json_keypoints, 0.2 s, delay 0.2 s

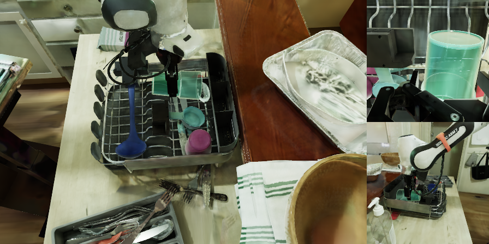R 679 219 113, 2 -9 -100, -30 95 -9, 84. Camera 816 -223 752, -10 45 -89, 97 22 0
{"arm": {"points": [675.8, 229.5, 232.2, 694.2, 169.5, 117.4, 663.1, 268.7, 108.0]}}

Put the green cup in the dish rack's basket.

{"arm": {"points": [679.5, 231.5, 234.7, 698.8, 171.6, 120.0, 667.1, 270.6, 110.4]}}
